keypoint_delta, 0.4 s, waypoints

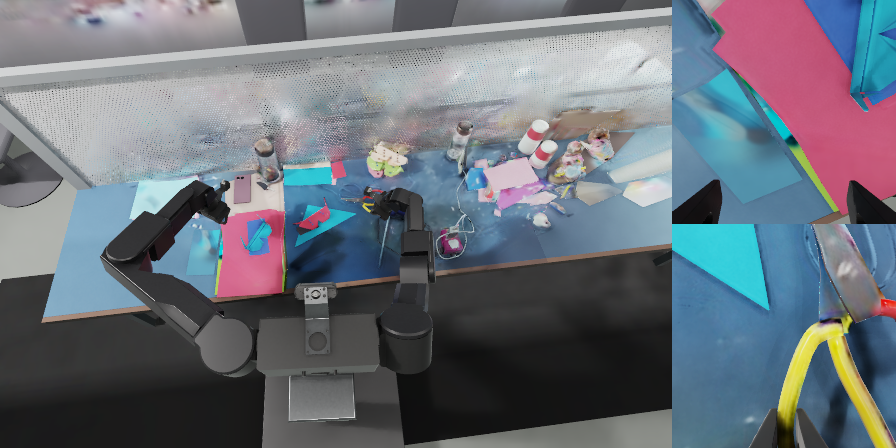R 127 1264 748, -47 86 20, 43 3 90, 9. L -447 1130 649, 0 100 0, 88 0 -47, 64. Camera 1314, -2 88 48, 100 2 0

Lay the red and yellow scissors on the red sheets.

R491440502495493518487491502 L500500500504500498496500502
